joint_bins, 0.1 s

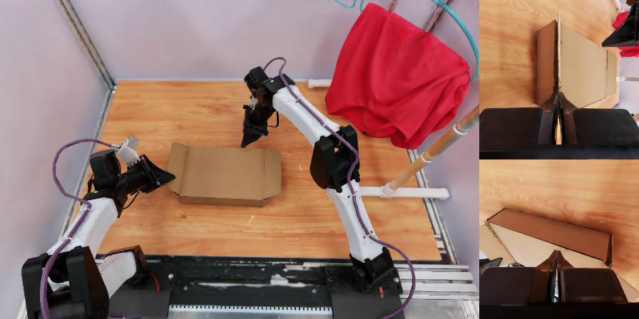R joints 31 142 136 -69 -20 36, 398 20 85, 3 41 -91, -5 -91 -41, 0. L joints 13 62 24 -3 41 -24, 269 240 98, 69 -52 -51, -1 -71 71, 2. Camera -117 12 855, 51 2 -86, 2 -100 -2

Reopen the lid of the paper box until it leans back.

129 124 119 135 129 129 0 128 128 128 128 128 128 0
